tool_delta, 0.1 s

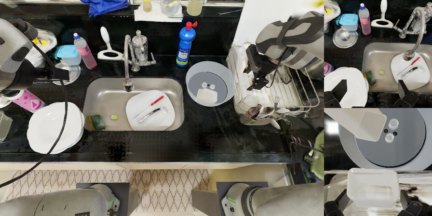R 428 677 455, -19 98 -2, 1 2 100, 88. L -310 417 282, 2 88 48, 100 -4 4, 88. Camera 953, 2 91 42, 100 -2 0

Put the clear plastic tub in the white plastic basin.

R500498499500500500460
